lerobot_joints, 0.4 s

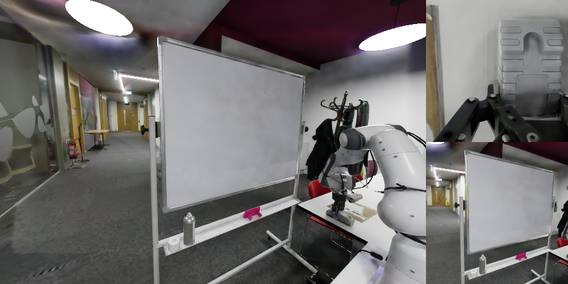R joints -30 33 -19 -121 13 147 -57, 345 -425 17, -10 3 -99, 2 100 3, 56. Camera -37 808 639, 86 -50 -14, -50 -87 4
{"j1.pos": -30.0, "j2.pos": 33.5, "j3.pos": -19.0, "j4.pos": -121.0, "j5.pos": 12.8, "j6.pos": 146.6, "j7.pos": -57.2, "grip.pos": 64}

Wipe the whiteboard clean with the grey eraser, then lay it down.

{"j1.pos": -28.1, "j2.pos": 33.5, "j3.pos": -20.6, "j4.pos": -121.8, "j5.pos": 11.4, "j6.pos": 147.9, "j7.pos": -55.5, "grip.pos": 18}
